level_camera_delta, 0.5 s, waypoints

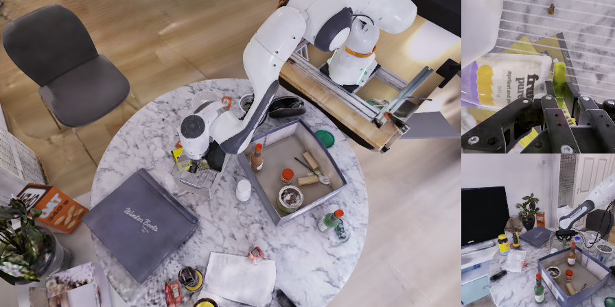R -123 1038 498, -5 99 15, -26 13 -96, 18. Camera 1073, 0 89 46, 100 0 0

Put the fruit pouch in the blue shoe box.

R535301504500508500482
